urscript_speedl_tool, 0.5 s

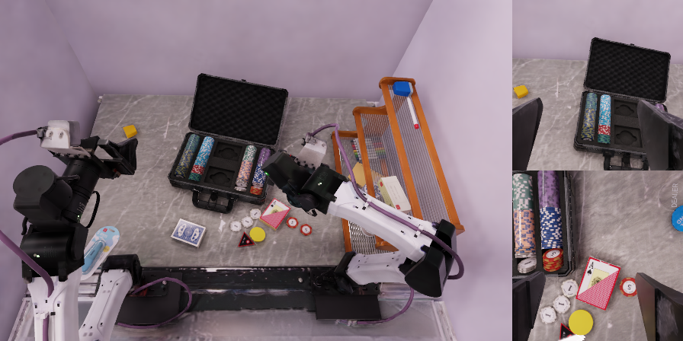R 134 742 431, 12 62 77, 95 15 -27, 82. L -281 536 396, 14 -4 99, 97 -18 -14, 86. Camera 951, 4 85 52, 100 -4 0

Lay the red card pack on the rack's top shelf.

speedl(in_tool([-0.193, -0.008, 0.086, -0.47, -0.32, 0.03]), a=5) # right
rq_move(18) # right
speedl(in_tool([0.000, 0.000, 0.000, 0.00, 0.00, 0.00]), a=5) # left
rq_move(0) # left
